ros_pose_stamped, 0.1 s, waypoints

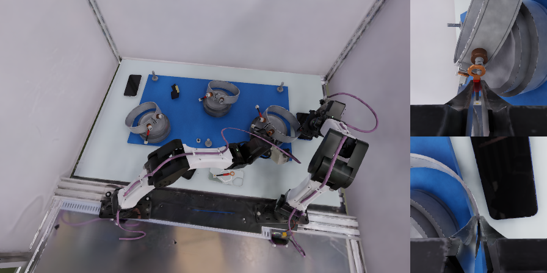R 362 -428 57, 58 4 -81, -35 -89 -30, 5. L 309 -246 119, 67 -63 -38, -46 5 -89, 8. Camera -149 -25 937, 47 3 -88, 3 -100 -1
right_pose: {position: {x: 0.3621, y: -0.4281, z: 0.0565}, orientation: {x: -0.926, y: 0.219, z: -0.295, w: 0.090}}
right_gripper: {position: 0.0049}
left_pose: {position: {x: 0.3087, y: -0.2456, z: 0.1193}, orientation: {x: -0.435, y: 0.709, z: -0.536, w: 0.146}}
left_gripper: {position: 0.0082}

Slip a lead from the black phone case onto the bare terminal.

right_pose: {position: {x: 0.3618, y: -0.4283, z: 0.0558}, orientation: {x: -0.927, y: 0.217, z: -0.292, w: 0.095}}
right_gripper: {position: 0.0000}
left_pose: {position: {x: 0.3049, y: -0.2505, z: 0.1105}, orientation: {x: -0.428, y: 0.725, z: -0.524, w: 0.128}}
left_gripper: {position: 0.0000}
